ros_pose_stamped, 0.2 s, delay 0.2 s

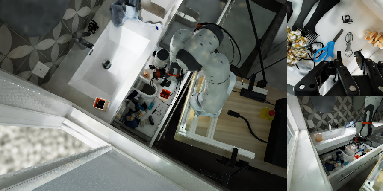R 367 -163 -164, 6 -10 -99, 89 45 1, 36. Camera 303 345 1194, 7 -20 -98, -94 -33 0
pose: {position: {x: 0.3673, y: -0.1631, z: -0.1636}, orientation: {x: 0.525, y: 0.849, z: -0.025, w: 0.050}}
gripper: {position: 0.0358}

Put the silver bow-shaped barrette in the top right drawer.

pose: {position: {x: 0.3715, y: -0.1763, z: -0.1805}, orientation: {x: 0.524, y: 0.850, z: -0.038, w: 0.045}}
gripper: {position: 0.0357}
